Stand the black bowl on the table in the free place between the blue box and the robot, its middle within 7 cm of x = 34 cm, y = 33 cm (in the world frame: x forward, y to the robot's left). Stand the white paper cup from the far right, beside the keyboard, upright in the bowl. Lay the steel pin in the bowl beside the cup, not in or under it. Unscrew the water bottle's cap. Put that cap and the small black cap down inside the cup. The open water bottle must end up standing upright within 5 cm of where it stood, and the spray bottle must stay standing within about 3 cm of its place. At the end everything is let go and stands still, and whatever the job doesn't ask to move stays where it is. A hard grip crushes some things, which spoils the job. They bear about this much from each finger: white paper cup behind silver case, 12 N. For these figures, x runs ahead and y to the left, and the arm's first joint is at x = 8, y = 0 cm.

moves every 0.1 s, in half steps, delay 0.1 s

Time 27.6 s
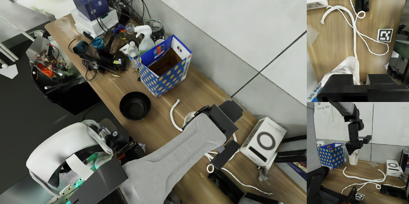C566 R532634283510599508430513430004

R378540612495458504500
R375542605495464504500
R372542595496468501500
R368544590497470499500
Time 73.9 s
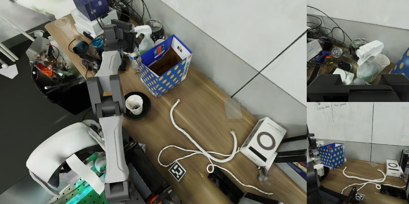C566 R473648403538539584591499459026

R501672423454496497490
R502702408444494496490
R504734389433490496490
R504734389430476499490
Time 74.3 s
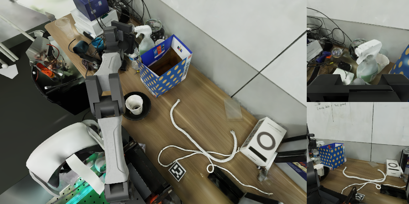C566 R473648401538537585591500459026

R502734389429462501490
R500736390427450502490
R497738389427444502490
R495738387427440502490
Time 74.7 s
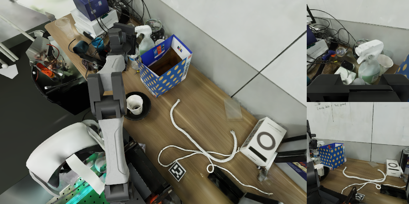C566 R474648401525536590596503472026

R495738387427440502490
R495738387427440502490
R495738387427440504490
R497734389430442505490
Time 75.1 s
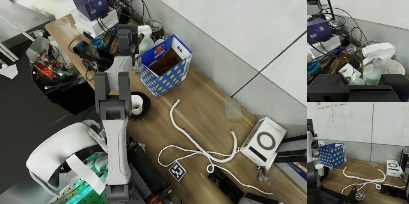C566 R473648401500537593600503499026

R496732389431442507490
R493730394432444507490
R491726401433444508490
R492684427446458504490
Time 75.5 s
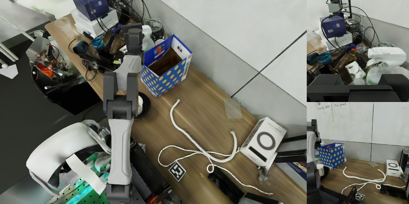C566 R474648400475537589597503526026

R489640451458472502490
R488598470472484499490
R489554493485490499490
R490510508498492501490
